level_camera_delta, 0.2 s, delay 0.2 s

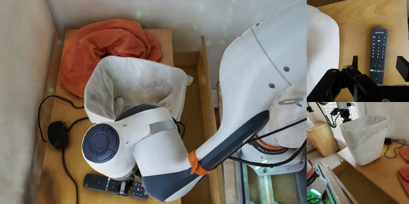R -54 832 270, 11 98 17, -17 19 -97, 64. Camera 1022, 0 86 51, 100 0 0

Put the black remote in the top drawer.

R500564484497499503499
